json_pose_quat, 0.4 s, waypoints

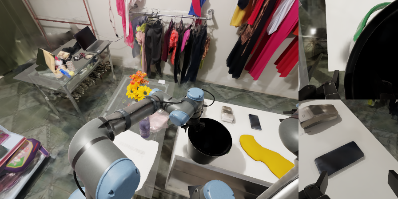R 453 -958 197, 54 49 -68, 66 -75 0, 88. L 327 -259 265, -4 -11 -99, -34 -93 12, 49. Camera -119 9 1035, 68 -3 -73, -5 -100 0
{"right": {"position": [0.453, -0.958, 0.197], "rotation": [0.143, -0.858, -0.325, -0.371], "gripper": 0.088}, "left": {"position": [0.327, -0.259, 0.265], "rotation": [0.060, 0.983, -0.171, -0.010], "gripper": 0.049}}

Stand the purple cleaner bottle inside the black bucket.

{"right": {"position": [0.453, -0.958, 0.198], "rotation": [0.143, -0.858, -0.326, -0.371]}, "left": {"position": [0.333, -0.246, 0.323], "rotation": [0.060, 0.981, -0.183, -0.009], "gripper": 0.048}}
